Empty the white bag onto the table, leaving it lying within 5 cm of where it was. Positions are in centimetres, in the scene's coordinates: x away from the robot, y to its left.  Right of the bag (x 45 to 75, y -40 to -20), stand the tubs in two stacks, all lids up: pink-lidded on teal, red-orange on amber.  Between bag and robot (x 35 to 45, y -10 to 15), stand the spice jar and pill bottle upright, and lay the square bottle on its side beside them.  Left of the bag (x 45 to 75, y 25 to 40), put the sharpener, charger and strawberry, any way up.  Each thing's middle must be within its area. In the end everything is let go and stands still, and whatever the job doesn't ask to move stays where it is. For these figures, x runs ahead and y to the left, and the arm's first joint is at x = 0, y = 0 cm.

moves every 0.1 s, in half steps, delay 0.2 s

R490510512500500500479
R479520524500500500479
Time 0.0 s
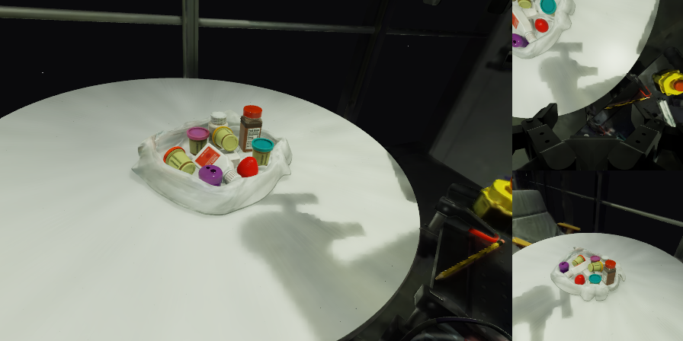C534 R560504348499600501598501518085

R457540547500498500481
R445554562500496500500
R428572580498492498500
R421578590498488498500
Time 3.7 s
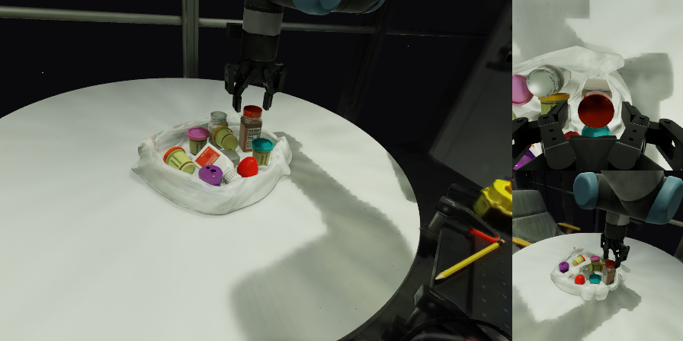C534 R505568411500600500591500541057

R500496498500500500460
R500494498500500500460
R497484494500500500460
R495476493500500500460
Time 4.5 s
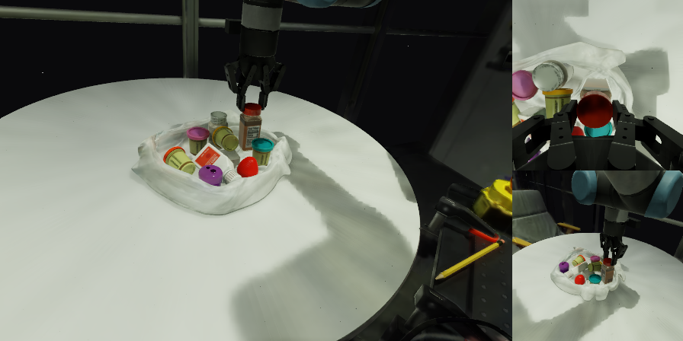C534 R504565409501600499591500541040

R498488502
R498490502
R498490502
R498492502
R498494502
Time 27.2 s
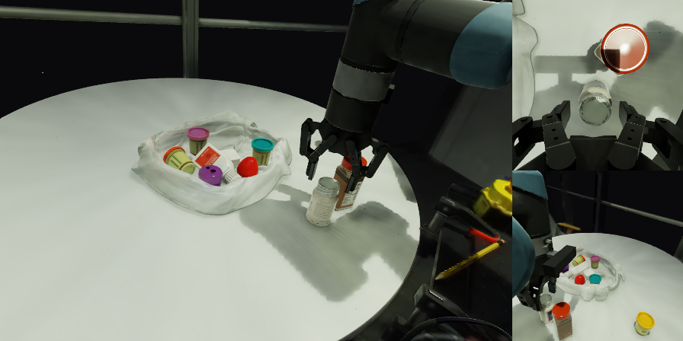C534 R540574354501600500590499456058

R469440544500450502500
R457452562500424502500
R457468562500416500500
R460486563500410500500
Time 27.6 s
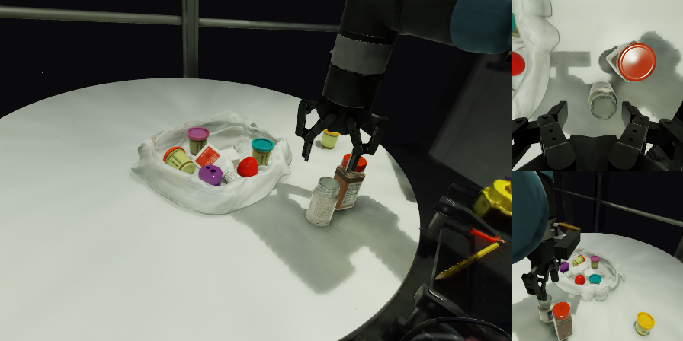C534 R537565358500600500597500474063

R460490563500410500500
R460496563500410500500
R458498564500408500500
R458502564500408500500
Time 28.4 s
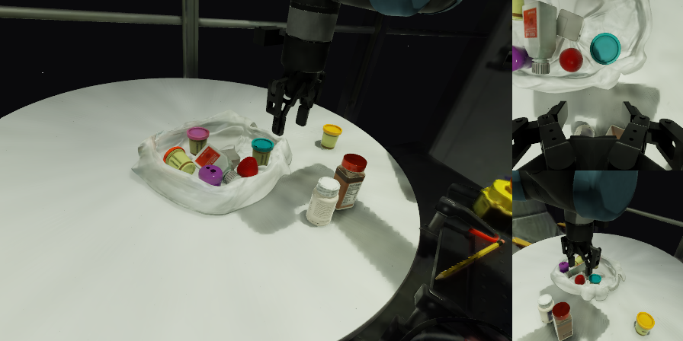C534 R522562380500600500565500576063

R458518564500422500500
R468528552500448500500
R476534538500470500500
R489526520500492500500
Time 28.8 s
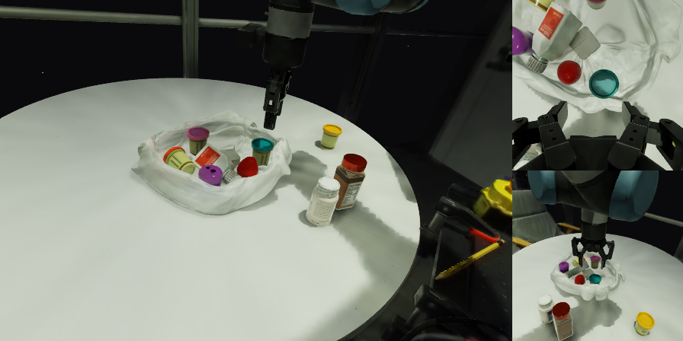C534 R514565391500600500519500598063

R496510511
hold
hold
hold
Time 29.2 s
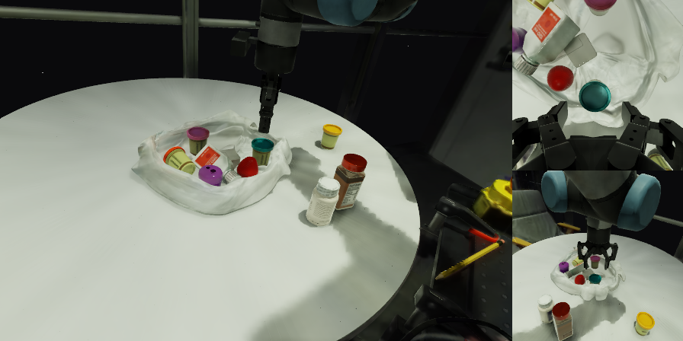C534 R512569395500600500511500599063

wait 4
R498520498
R497544496
R497560496
R499560494
R499546494
R501538494
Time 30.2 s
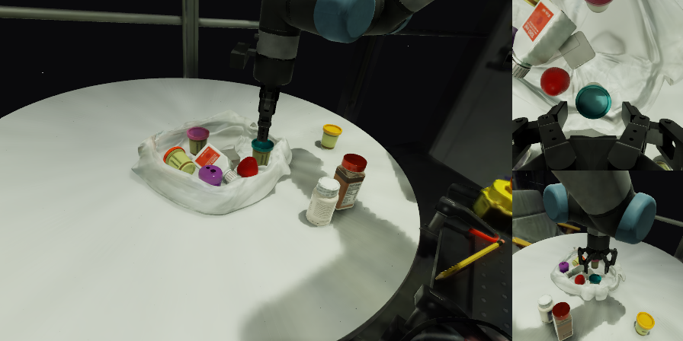C534 R512575395499600501511500599063

R499520494498500498493
R501512494498500498493
R499504494498500498460
R499504494500500500460
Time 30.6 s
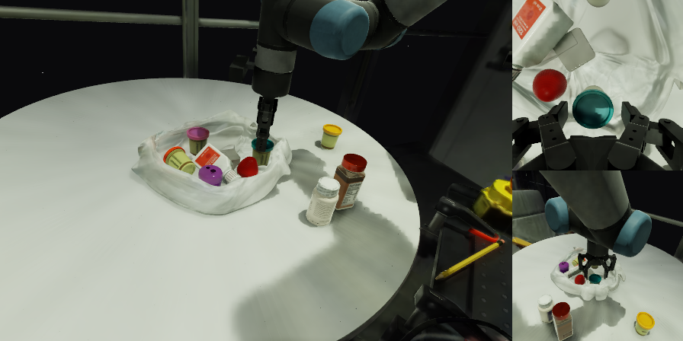C534 R512580395500600500511500599060

R497500496500500500460
R499498496500500500460
R495490495500498500460
R491480495500498500460
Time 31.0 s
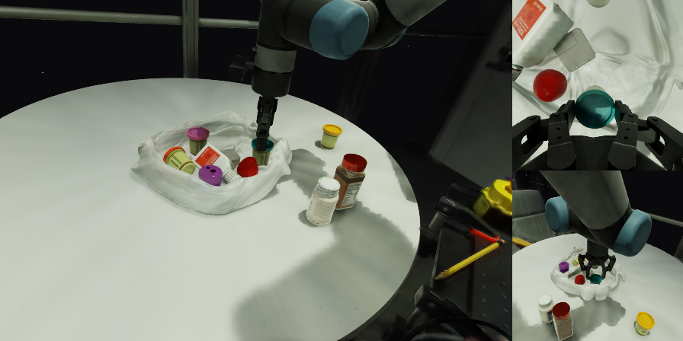C534 R512580395500600500511500599046

R485464496
R482452499
R486462498
R491482497
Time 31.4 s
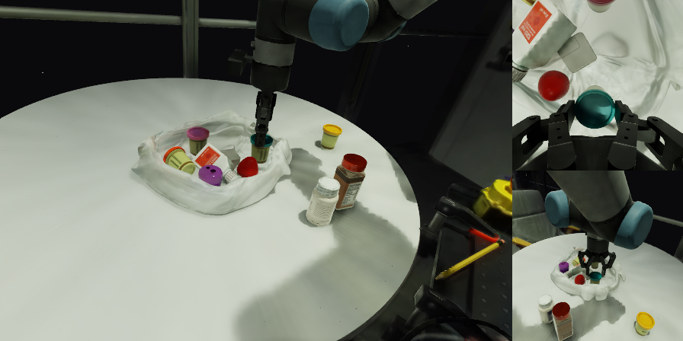C534 R511576395500600500510500599046

R497496496
R497496496
R497498496
R497498496
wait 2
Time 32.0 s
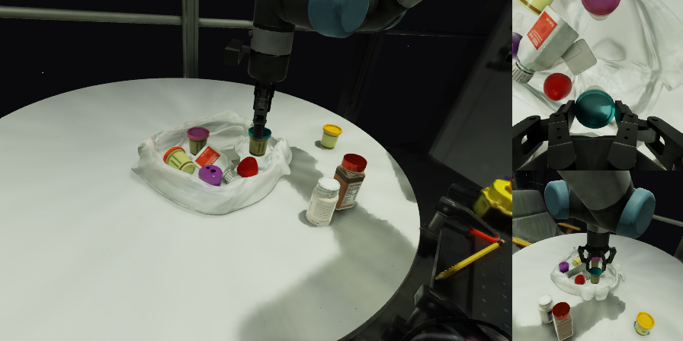C534 R509573395500600500510500599046

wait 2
R500480500
R500460500
R513448541
R525452579
R540474625
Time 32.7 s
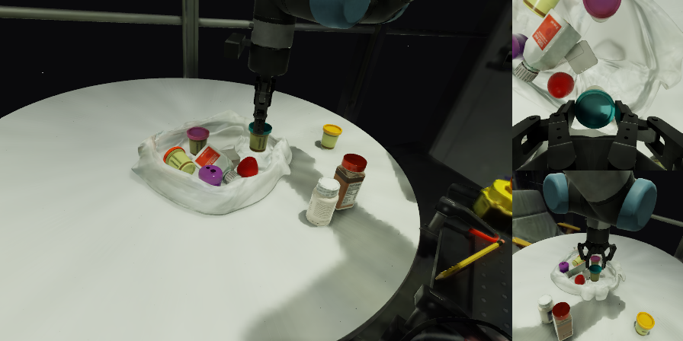C534 R509569395500600500510500600046

R547498640
R551520652
R551526652
R553532652
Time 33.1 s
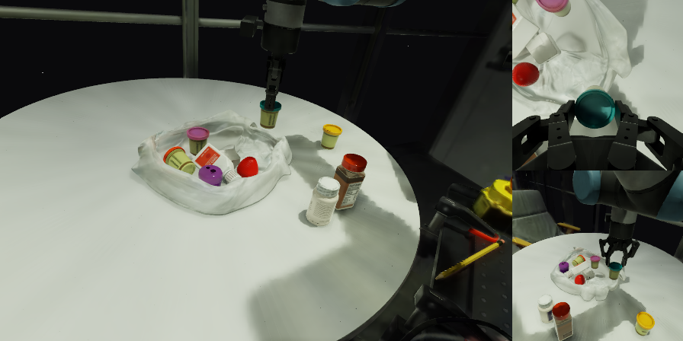C534 R516564415500600501510500600046

R553534652
R553538652
R552540650
R548540632
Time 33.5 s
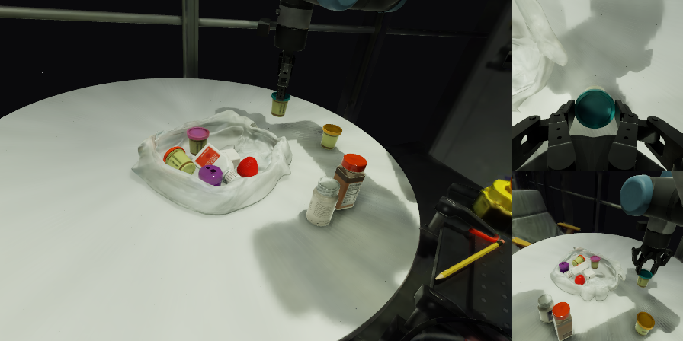C534 R524568442500600501510499600046

R543540617
R528542572
R519542542
R510540511
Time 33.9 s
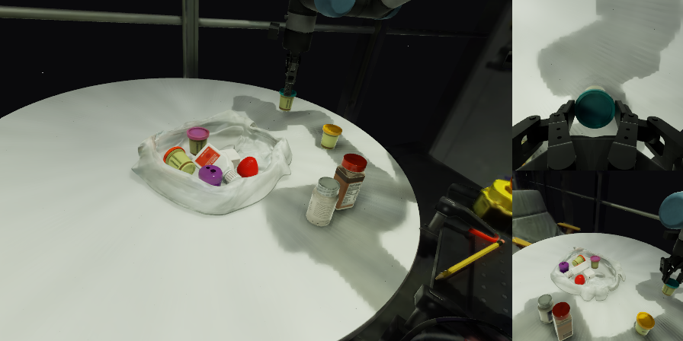C534 R532574465500600501510499600046

R507532507
R505522503
R504516501
R504514501
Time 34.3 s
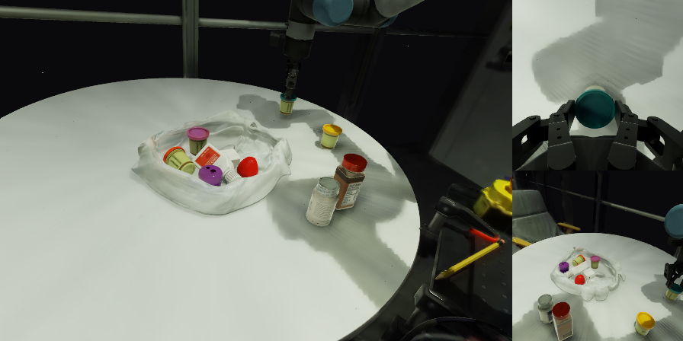C534 R533578468500600501510499600046

R504512501
R504512501498502498522
R504510501500502498522
R504508501500500500522
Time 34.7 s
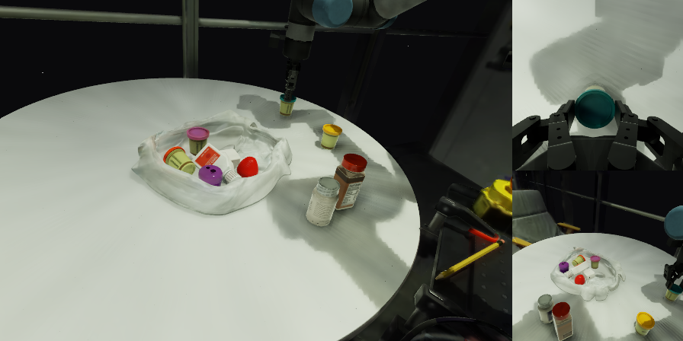C534 R533579468500600500510500600046

R502504502500500500515
hold
hold
hold
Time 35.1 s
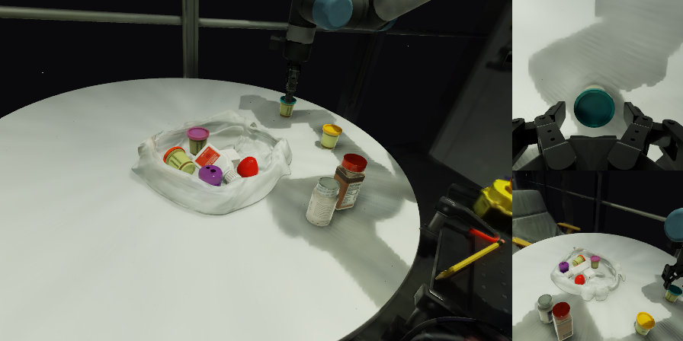C534 R533580468500600500510500599068

hold
R498480498
R497462496
R475438470500504500500
R453428445500508500500
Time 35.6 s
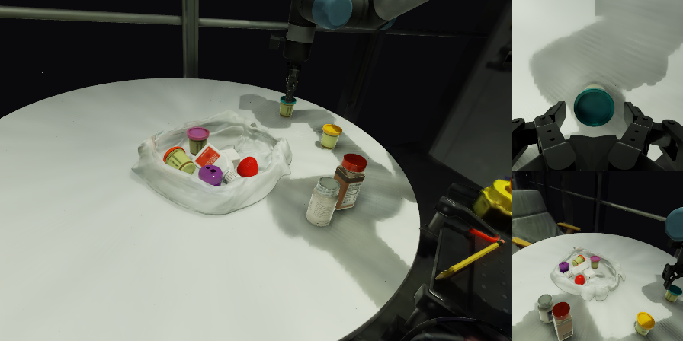C534 R534579468500600500511500599068

R423430411502520500500
R410442397502530502500
R400456384502538502500
R400462384500538502500
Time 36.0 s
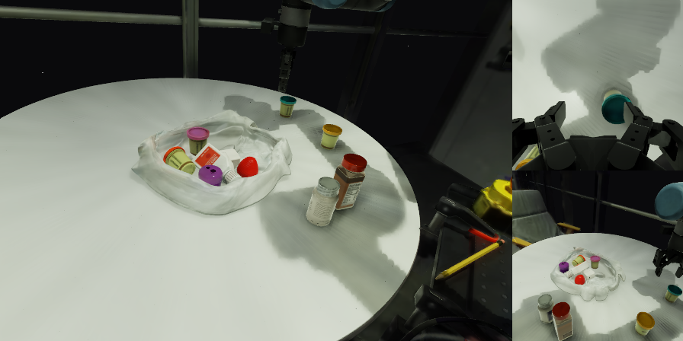C534 R525569457500600500518500598068

R400468382500538500500
R400468382500538500500
R400472380500540500500
R402476382500540500500
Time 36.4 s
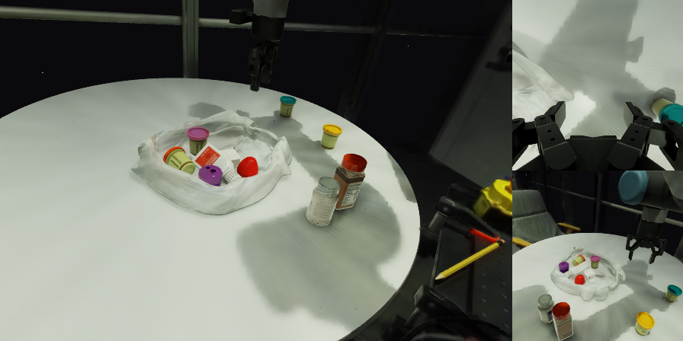C534 R507564437500600500541500591068

R402484380500538500500
R400490380502538500500
R409510389502530502500
R417526402502524502500
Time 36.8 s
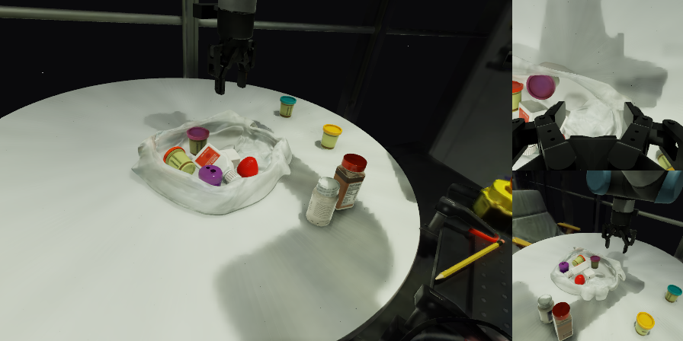C534 R490561416500600499562500578068

R449542437500510500500
R470546462
R492530489
R495514495
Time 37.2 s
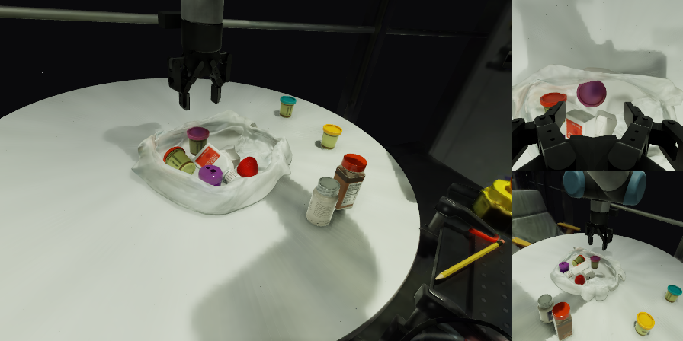C534 R477566400500600500572500570068

hold
hold
R499516496
R501532496
R501554496
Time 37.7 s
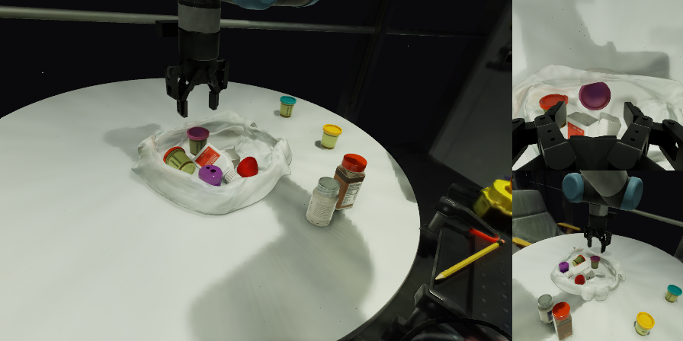C534 R476569400500600500572500570068

R502564498
R500556498
R500542498
R500526498
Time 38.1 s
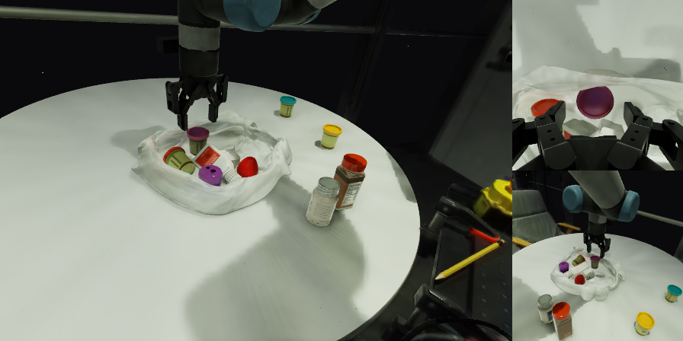C534 R476576399500600500572500570068

R502522498
R502514498500502500489
R502508498500502500489
R502502498500500500460
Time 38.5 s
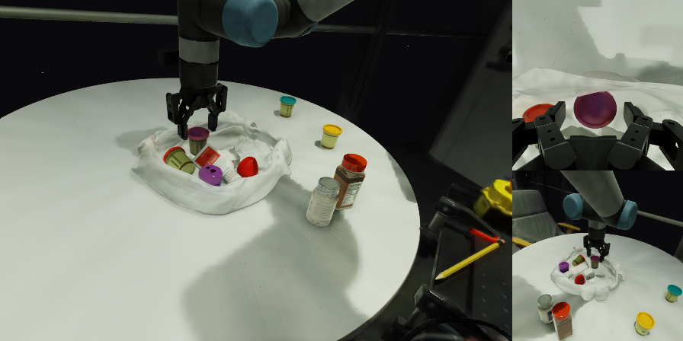C534 R476582399500600500572500570067

R502500498500500500460
R504498497500500500460
R503494495500500500460
R507486495500500500460
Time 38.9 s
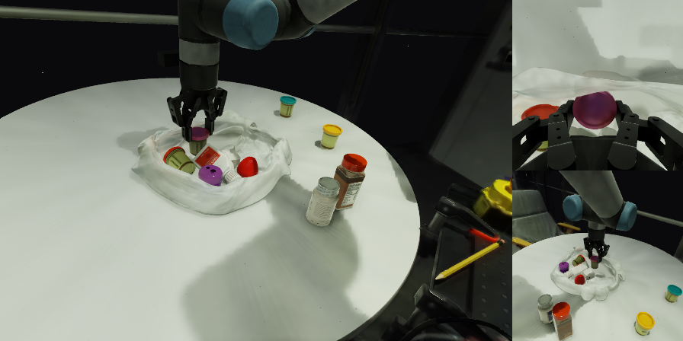C534 R476582399500600500572500570047

R509476492500500500460
R516460489
R520450487
R516460489
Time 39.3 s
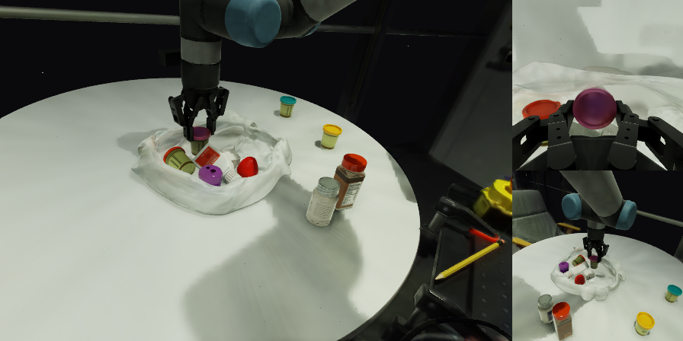C534 R478581398500600500572500570047

R508478497
R500490502
R501492504
R501492504
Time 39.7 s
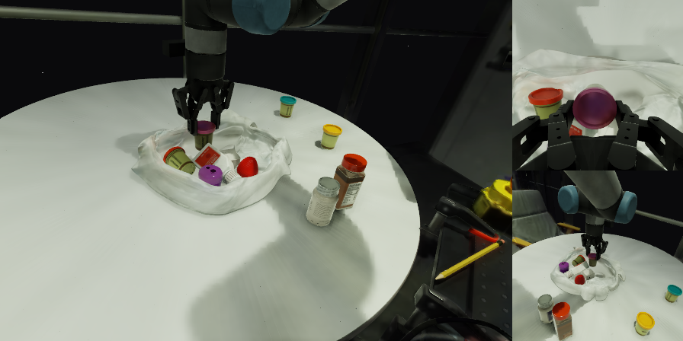C534 R480576396500600500572500570047

R501492504
R500492502
R500494502
hold
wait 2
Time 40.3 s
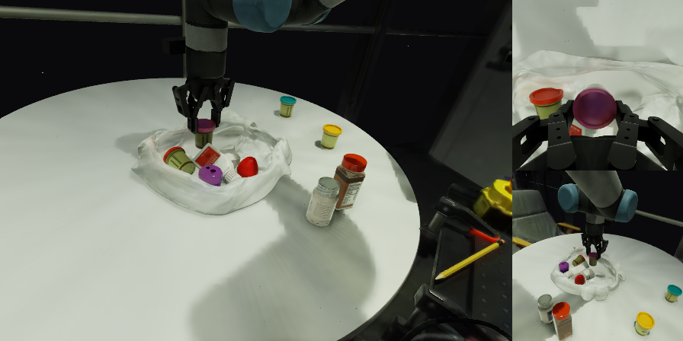C534 R480575396500600500572500570047

R500482502
R503464504
R519436527
R534422547
R560428584
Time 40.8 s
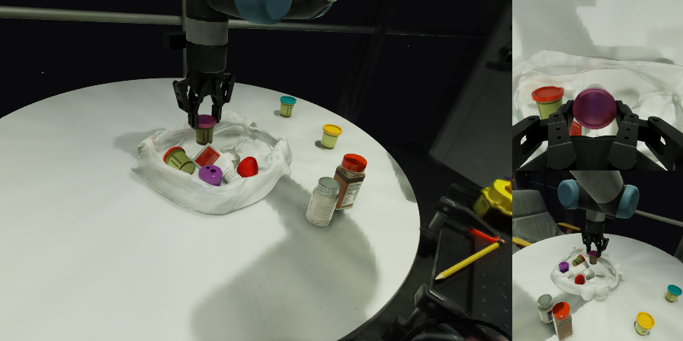C534 R480572397500600500572500569047

R575446601
R588470620
R588484620
R590498619
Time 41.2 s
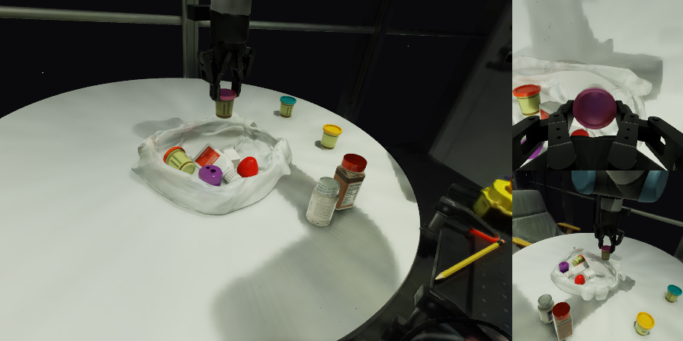C534 R491561411500600500572500569047

R590508619
R590514619
R590518619
R590520619
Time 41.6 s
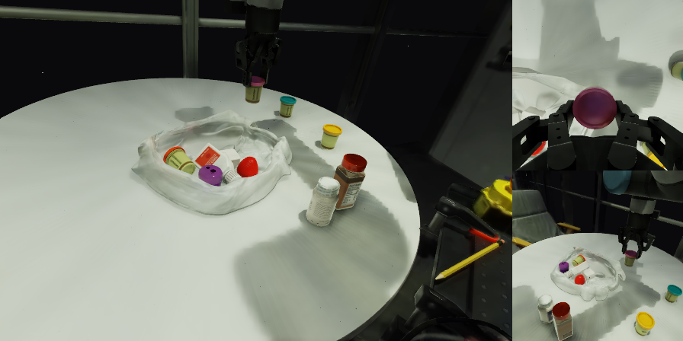C534 R508559432500600501572500569047

R590520619
R583520610
R577520599
R556518572
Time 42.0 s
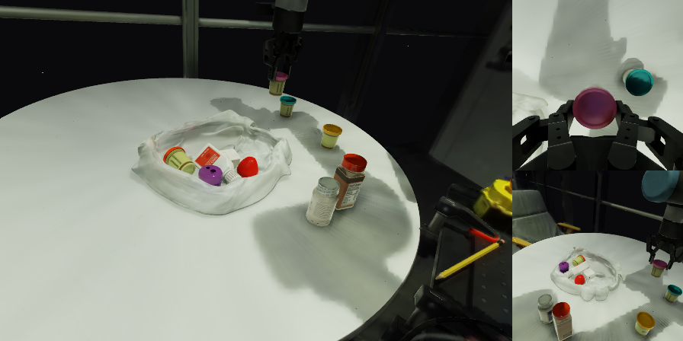C534 R524561454500600501572500569047

R541514554
R518512525
R508512513
R500512500
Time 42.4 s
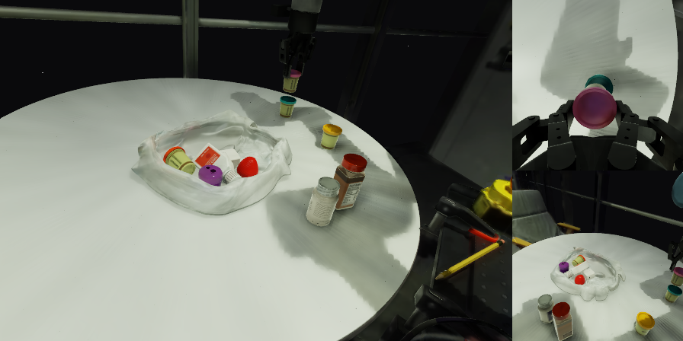C534 R534562467500600501572499569047

R500510500
R500506500
R500504500
hold
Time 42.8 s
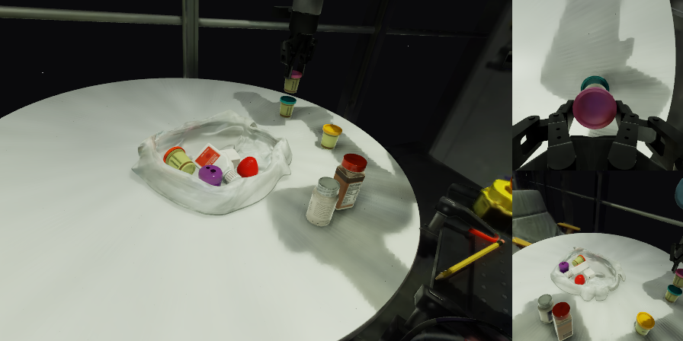C534 R534563467500600500572500569047

hold
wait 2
R498514498
R498528498
R498532498
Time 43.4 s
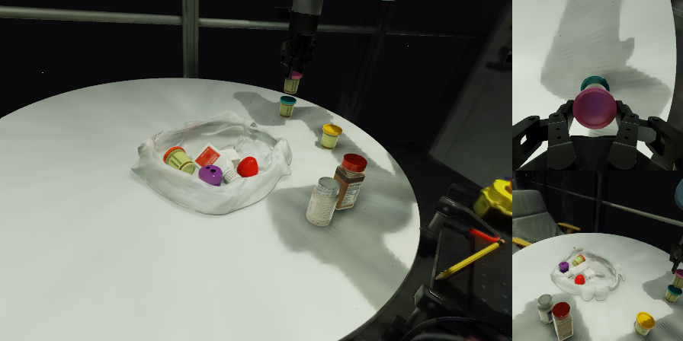C534 R534563467500600500572500569047

R500528498
R499516496
R499510496
R498502498498500502521
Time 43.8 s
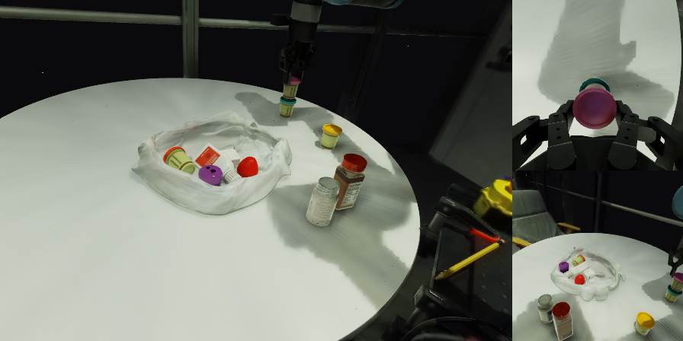C534 R534568468500600500572500569047

R498502498498500502521
R500500498500500500521
R502500498500500498514
hold
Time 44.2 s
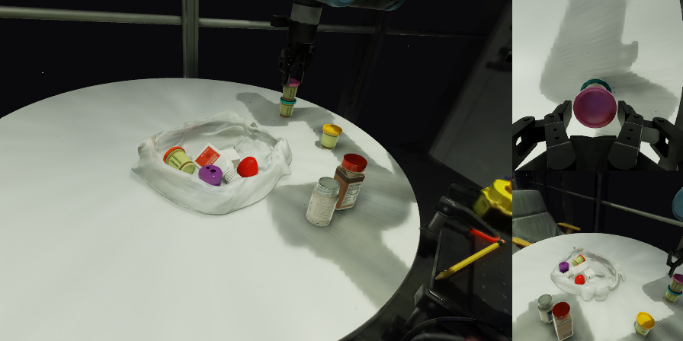C534 R534569467499600500572501569060

hold
hold
hold
R498480500
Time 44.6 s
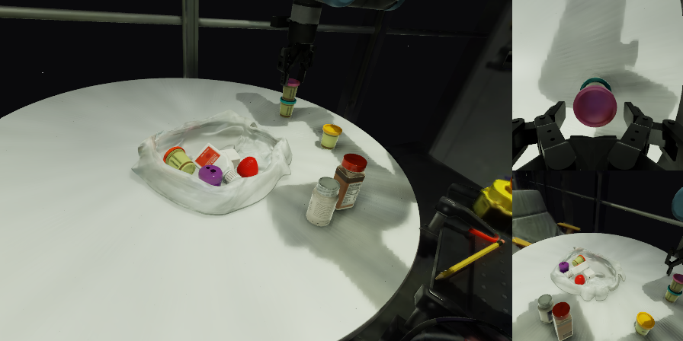C534 R534569467500600500572501569068

R498460498
R483432472
R469418444502500498500
R446434401502502489500
R434462379504502485500
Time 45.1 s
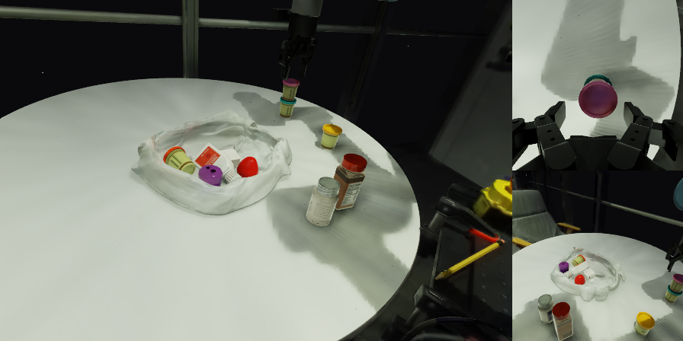C534 R533562465500600499572501569068

R425494362505504481500
R425506364509502480500
R423518364511502480500
R426520366513502482500
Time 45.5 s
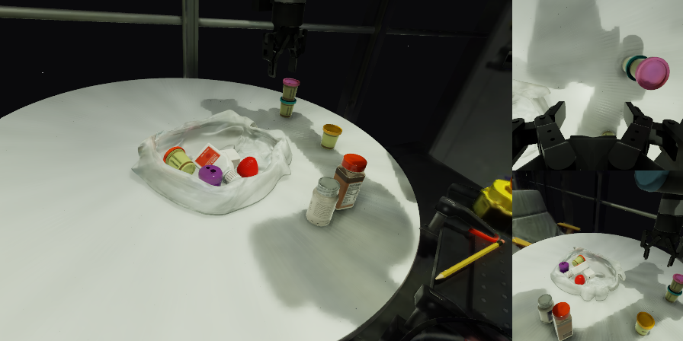C534 R522557444509600501573493568068

R426522366516502483500
R426522366518502485500
R426524366518500487500
R426524366520500489500
